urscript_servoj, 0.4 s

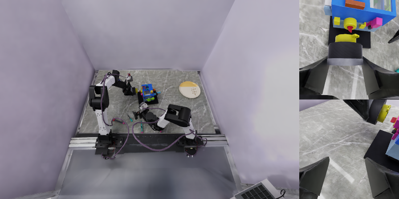R joints 68 117 39 72 28 3, 248 100 74, 76 64 -9, 64 -77 0, 81. L joints -4 121 94 -52 58 64, 412 148 99, 3 -86 -52, -97 -16 20, 70. Camera -196 22 937, 53 -3 -85, -2 -100 2
servoj([1.1801, 2.0489, 0.6803, 1.2640, 0.4845, 0.0483]) # right
rq_move(16) # right
servoj([-0.0776, 2.1165, 1.6385, -0.9078, 1.0189, 1.1219]) # left
rq_move(49) # left

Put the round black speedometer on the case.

servoj([1.1801, 2.0480, 0.6803, 1.2637, 0.4845, 0.0514]) # right
servoj([-0.0826, 2.1443, 1.6515, -0.9491, 1.0617, 1.1244]) # left
rq_move(168) # left
